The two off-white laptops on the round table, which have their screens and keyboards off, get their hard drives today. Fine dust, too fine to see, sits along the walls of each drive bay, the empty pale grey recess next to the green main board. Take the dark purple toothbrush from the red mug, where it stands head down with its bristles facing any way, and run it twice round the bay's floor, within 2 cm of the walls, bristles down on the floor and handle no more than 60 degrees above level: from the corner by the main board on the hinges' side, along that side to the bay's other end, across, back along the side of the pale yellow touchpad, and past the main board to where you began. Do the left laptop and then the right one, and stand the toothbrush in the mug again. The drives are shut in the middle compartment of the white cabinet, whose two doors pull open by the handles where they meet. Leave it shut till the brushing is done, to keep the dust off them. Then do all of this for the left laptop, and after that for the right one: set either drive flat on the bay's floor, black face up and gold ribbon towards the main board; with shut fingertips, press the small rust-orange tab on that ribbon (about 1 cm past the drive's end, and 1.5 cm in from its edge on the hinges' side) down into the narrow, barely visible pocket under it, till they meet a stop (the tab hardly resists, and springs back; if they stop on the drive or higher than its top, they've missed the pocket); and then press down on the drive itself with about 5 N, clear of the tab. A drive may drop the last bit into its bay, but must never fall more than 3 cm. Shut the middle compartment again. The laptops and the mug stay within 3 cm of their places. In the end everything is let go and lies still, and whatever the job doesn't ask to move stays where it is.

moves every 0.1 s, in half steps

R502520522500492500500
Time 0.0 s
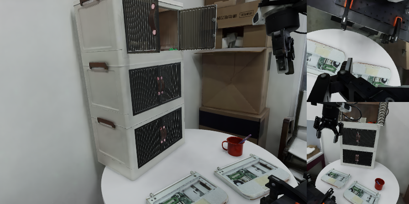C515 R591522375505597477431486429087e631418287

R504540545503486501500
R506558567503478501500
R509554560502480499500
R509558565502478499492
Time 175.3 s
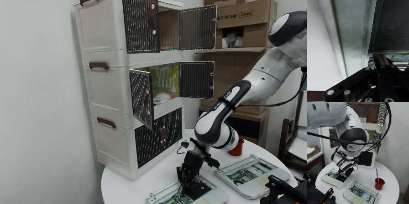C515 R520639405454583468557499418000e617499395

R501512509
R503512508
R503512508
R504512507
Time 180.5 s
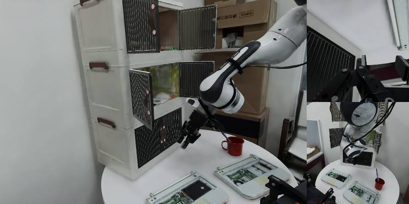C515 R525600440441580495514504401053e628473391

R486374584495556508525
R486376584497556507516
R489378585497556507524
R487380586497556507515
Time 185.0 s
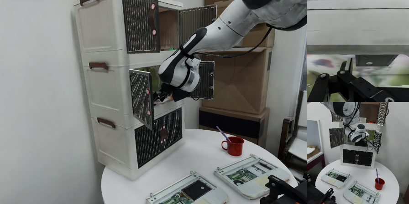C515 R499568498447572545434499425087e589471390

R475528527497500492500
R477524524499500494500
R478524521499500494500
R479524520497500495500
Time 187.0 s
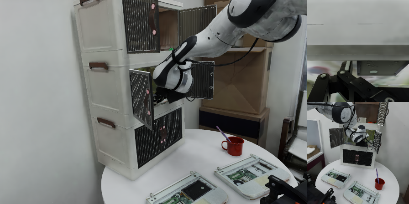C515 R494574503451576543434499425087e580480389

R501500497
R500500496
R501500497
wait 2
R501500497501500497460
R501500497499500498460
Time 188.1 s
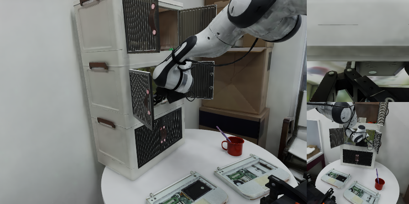C515 R494574502451576542434499425074e581480389

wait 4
R501478497512500511490
R502456496522500524490
R502438496531500535490
R509424499534500540490
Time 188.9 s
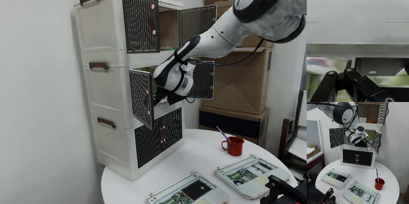C515 R493570501444567548434500425074e586479390

R514420503532500537490
R517418508529500531490
R520418509521500522490
R520416509514502515490
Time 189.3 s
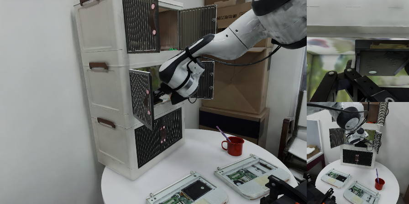C515 R494561499436555553436499423074e599479394

R535420492507502507490
R552422475504502502490
R572432457500502496490
R588442448494502490490
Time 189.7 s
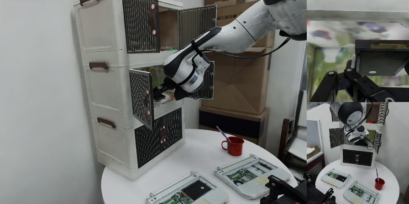C515 R499555496435555553437500423074e605472393

R594450442490504487490
R596458438485504483490
R597464436483504480490
R595466434482504478490
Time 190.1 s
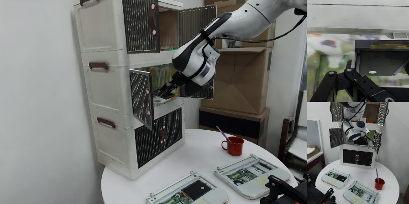C515 R511553487440563549437500422074e610458388

R576464448485504483490
R576468448482508483490
R575472446478510480490
R575476446477512481490
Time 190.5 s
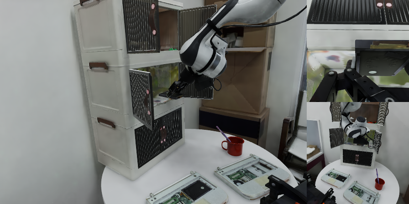C515 R523554478447574542436499423074e611446381

R568484453473520479490
R557494460468528480490
R547506469467536481490
R538510474468540482490
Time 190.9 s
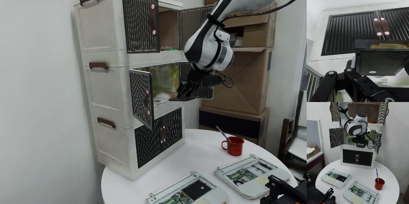C515 R534558471461586534427494432074e604437373

R540518477471542483490
R546526479472544482490
R556534480477546481490
R560538479478544480490
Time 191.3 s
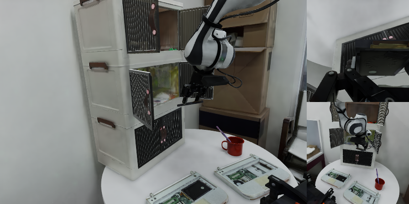C515 R544564467477593527413492452074e594434368

R541526486486532485490
R543528485489530483490
R548530487491532482490
R542528488492528484490
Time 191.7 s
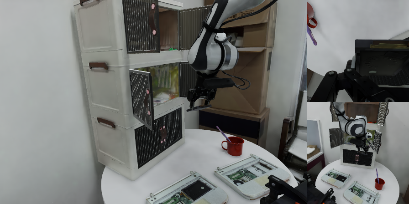C515 R553570464489597523405496468074e590434367

R545534486495530484490
R549540488495532484490
R546542490498530485490
R550548490499532484490
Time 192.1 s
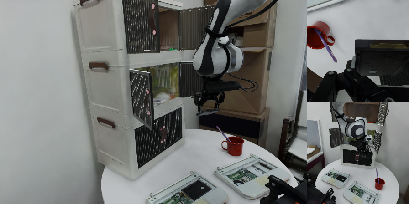C515 R564574460499598520401502485074e586434365

R553554491501534483490
R548552494502530485490
R549554496505530485490
R551556499509532485490
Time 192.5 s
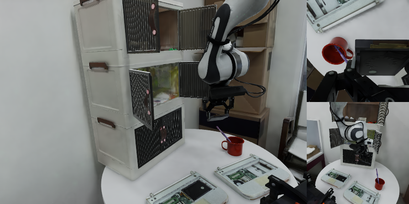C515 R574581456509598518400508504074e582436366

R546552502510530486490
R548556501513532487490
R549560500514534489490
R542556502514528492490
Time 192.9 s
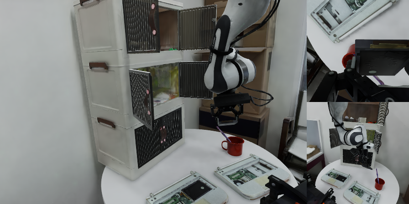C515 R585587454518597518404513523074e577440367

R545560500516532492490
R547562499517534494490
R536554501516530495490
R537560498517532494490
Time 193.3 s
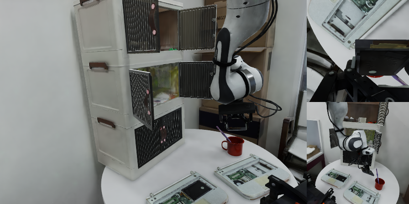C515 R595594451524595519410514541074e574445369

R538564497518536496490
R527556502517528497490
R531562500520530497490
R534568498522536501490
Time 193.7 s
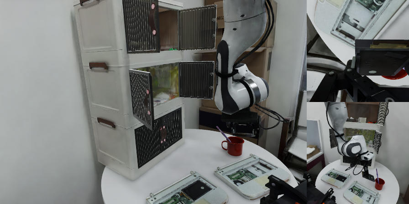C515 R603600448529594520420512558074e571451372

R522556501519526500490
R522564498518530503490
R522572494520534506490
R524580490523540511490
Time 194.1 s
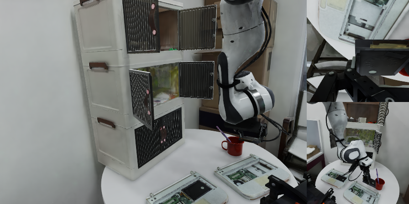C515 R611606446533592523432506573074e569457375

R528588488525544513490
R526594489526542515490
R517592494523536514490
R506588501520528513490
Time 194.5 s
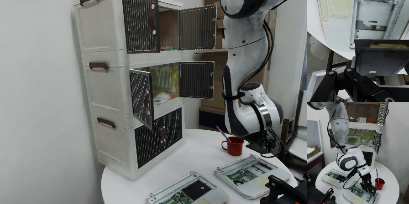C515 R618615441534591525450495586074e573465381

R492572510515518512490
R480566517511510510490
R472560520508504509490
R468558520507502507490
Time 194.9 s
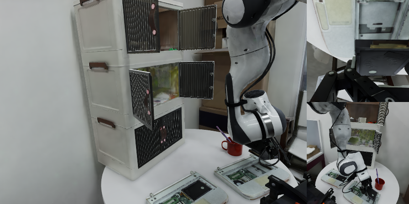C515 R621621440534591525456492589074e575470384

R468556520506500506490e500552514
R468554517506500506490
R470552516506498506490
R470552516506498506490
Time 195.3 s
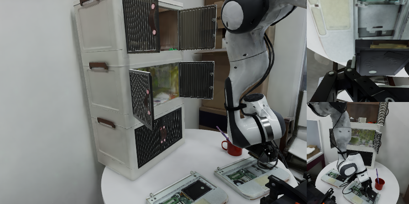C515 R621625441534590526458491590074e575474385

R469552515506496506490
R469548515504496507490
R468542513504496507490
R469538515504496507490
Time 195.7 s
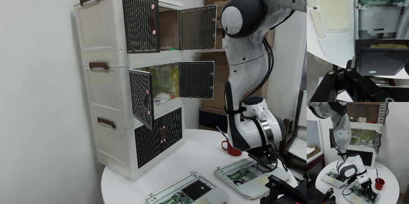C515 R621627441535590526458490590074e575476386

R467534516504496507490
R468532513504496507490
R468532513504496507490
R473528510501496506490
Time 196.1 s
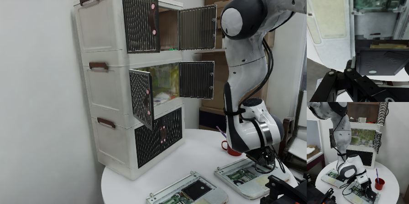C515 R618629442533590527457489590074e575478386

R484522508
R494512506
R500502504
hold
